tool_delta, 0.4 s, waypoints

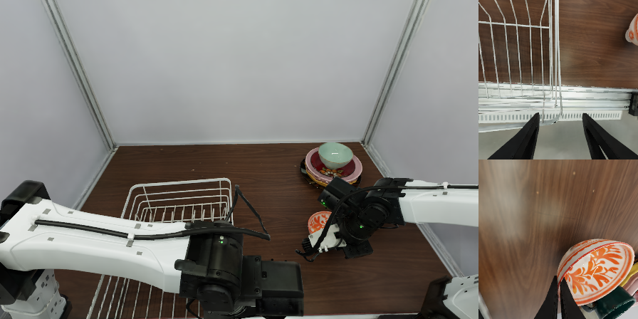R 254 586 357, -2 97 24, -18 -24 95, 3. L -5 504 197, 9 95 31, 99 -13 9, 58. Camera 657, -1 63 77, 100 1 0

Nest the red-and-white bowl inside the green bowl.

R452652422509488523497 L500500500500500500499
